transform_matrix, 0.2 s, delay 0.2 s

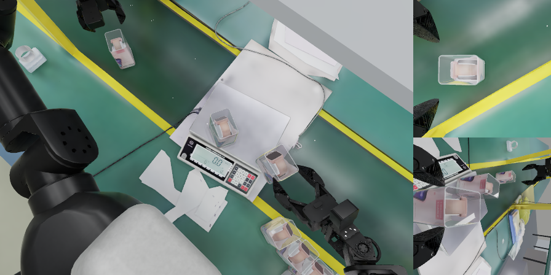R 427 -12 263, 0 87 -50, 100 -1 -1, 67. L 202 728 168, 0 0 -100, -98 19 0, 89. Camera 205 40 1008, 11 19 -98, 86 -50 0
right matrix: 0.008 1.000 0.003 0.427 0.498 -0.007 0.867 -0.012 0.867 -0.006 -0.498 0.263; gripper: 0.067
left matrix: -0.195 -0.981 0.002 0.202 -0.981 0.195 -0.001 0.728 0.000 -0.002 -1.000 0.168; gripper: 0.089

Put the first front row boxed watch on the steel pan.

right matrix: 0.002 1.000 0.003 0.498 0.495 -0.003 0.869 0.093 0.869 0.000 -0.495 0.254; gripper: 0.040
left matrix: -0.193 -0.981 0.002 0.202 -0.981 0.193 0.000 0.728 0.000 -0.002 -1.000 0.168; gripper: 0.088
